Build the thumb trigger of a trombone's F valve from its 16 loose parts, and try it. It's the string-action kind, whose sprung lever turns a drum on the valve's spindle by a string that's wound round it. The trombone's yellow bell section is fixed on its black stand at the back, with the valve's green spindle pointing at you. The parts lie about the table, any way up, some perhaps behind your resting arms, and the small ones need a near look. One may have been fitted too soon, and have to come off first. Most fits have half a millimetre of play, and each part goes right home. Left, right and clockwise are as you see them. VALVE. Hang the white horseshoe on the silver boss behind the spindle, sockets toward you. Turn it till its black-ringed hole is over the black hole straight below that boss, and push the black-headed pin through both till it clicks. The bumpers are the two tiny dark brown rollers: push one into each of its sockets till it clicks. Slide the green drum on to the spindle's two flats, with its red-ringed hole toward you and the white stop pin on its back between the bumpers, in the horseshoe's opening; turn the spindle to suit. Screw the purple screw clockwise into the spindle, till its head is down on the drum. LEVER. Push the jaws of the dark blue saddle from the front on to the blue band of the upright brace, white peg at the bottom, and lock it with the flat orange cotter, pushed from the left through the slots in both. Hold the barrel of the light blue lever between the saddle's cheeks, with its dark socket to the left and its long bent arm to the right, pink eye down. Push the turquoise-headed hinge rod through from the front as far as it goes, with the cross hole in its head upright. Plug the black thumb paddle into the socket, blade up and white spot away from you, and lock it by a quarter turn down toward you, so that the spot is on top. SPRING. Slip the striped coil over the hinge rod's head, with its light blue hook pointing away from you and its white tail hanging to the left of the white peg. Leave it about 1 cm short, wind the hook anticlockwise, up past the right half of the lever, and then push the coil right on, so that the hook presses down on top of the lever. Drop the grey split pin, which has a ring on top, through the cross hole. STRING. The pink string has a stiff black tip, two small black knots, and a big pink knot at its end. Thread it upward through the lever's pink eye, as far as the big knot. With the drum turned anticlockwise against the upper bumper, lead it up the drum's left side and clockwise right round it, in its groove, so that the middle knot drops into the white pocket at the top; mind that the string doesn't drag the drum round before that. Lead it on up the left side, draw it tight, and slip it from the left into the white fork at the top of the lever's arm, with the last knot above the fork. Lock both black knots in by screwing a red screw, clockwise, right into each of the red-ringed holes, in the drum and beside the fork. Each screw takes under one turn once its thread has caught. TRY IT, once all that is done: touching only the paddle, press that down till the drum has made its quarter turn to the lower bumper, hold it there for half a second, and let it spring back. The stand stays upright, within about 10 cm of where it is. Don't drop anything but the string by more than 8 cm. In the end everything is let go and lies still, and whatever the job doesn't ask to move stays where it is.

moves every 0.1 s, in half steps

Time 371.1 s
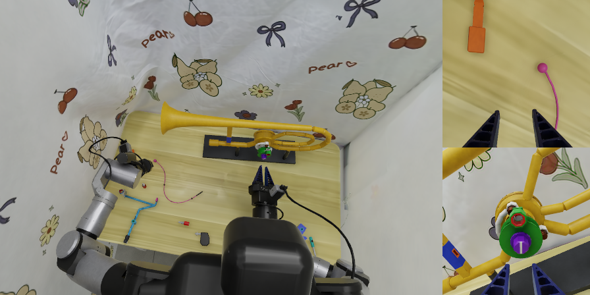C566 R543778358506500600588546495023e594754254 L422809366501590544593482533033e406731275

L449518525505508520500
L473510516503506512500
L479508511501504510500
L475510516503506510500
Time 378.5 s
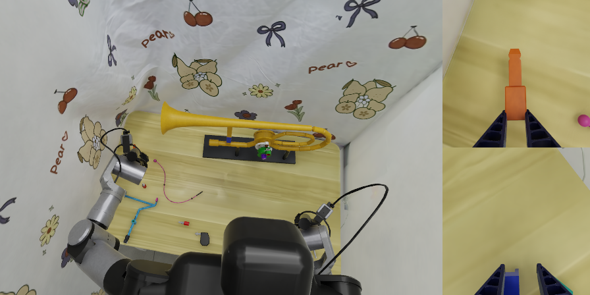C566 R589807308533587538575501434032e585757224 L412812379485583554598505518019e412733281

R463508482 L526488502509514509490
R461516456 L530484506513518515490
R459518454 L534488502511516513490
R479508477 L538486504515518515490
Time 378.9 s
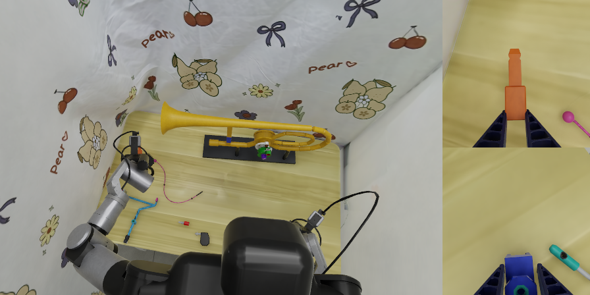C566 R583809302533586538576500434033e583756219 L417809380483576563599515508019e411734278

R494500494e512498503 L545482507517522521490
Re517498509 L552484505517524521490
L552480505519524521490
L552482503517526521490
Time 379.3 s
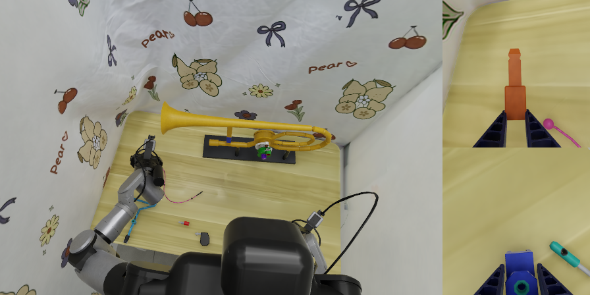C566 R582809302533586538576500434033e585756219 L427804382484563576595532494019e412738274

L552482505517526521490
L551482507519524521490
L550484503517524521490
L548482503517524521490
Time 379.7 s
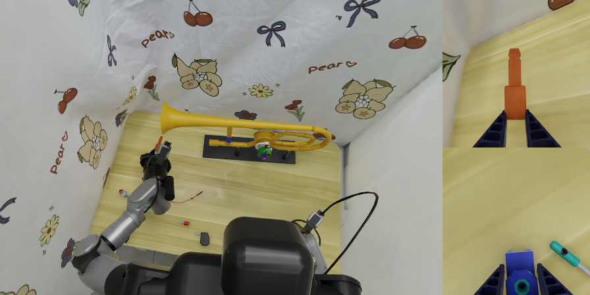C566 R582809301533587538576500434033e585756219 L437800383489549587586549483019e414742270

L548480505519524521490e517524481
L550484505517524521490e519524481
L544484505517522521490
Re510500507 L542480505519522523490
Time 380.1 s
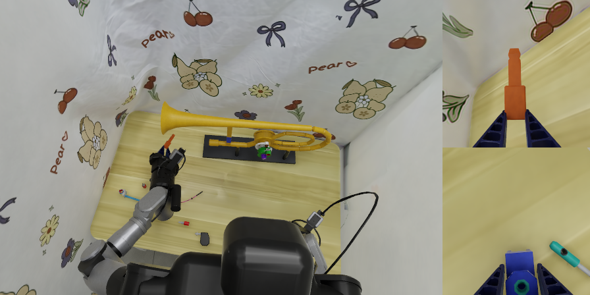C566 R582809301533586538575500434033e585755219 L447795385498534594572566477019e417746267

Re510500507 L546484503517524523490
L546486505517524521490
L546484505517524521490
L544486503517522523490
